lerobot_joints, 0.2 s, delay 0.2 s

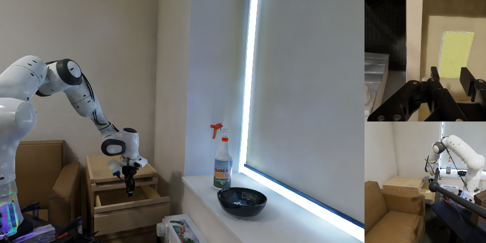R joints 26 54 -26 -107 64 152 -11, 614 -11 -25, 12 11 -99, 61 78 16, 37. Camera -379 -817 498, 89 45 -11, 46 -89 3
{"j1.pos": 26.0, "j2.pos": 53.9, "j3.pos": -25.6, "j4.pos": -107.0, "j5.pos": 63.9, "j6.pos": 151.5, "j7.pos": -11.2, "grip.pos": 41}

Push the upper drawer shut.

{"j1.pos": 9.0, "j2.pos": 50.5, "j3.pos": -22.1, "j4.pos": -108.9, "j5.pos": 66.1, "j6.pos": 130.4, "j7.pos": -25.8, "grip.pos": 0}
